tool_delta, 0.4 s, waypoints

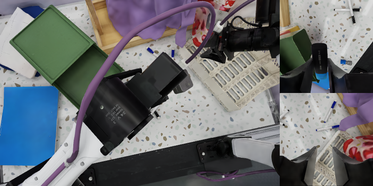R 200 550 242, -74 64 21, 25 -3 97, 33. L -20 485 85, 12 93 35, 46 26 -85, 27. Camera 758, 0 98 18, 100 0 0

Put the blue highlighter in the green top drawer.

R484487576474502516499 L419391498509496490473
